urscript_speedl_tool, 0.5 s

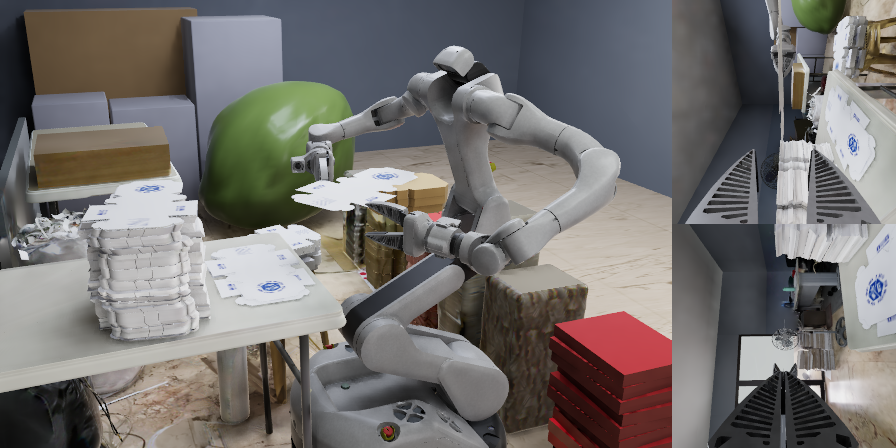R -33 562 1912, 8 0 -100, 1 100 0, 1. L 87 568 1584, -76 0 65, 1 100 2, 69. Camera 814, 0 34 94, 100 0 0

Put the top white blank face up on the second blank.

speedl(in_tool([0.001, 0.003, 0.028, 0.00, -0.02, 0.00]), a=5) # right
rq_move(255) # right
speedl(in_tool([0.016, -0.005, 0.116, -0.01, 0.16, 0.01]), a=5) # left
rq_move(106) # left
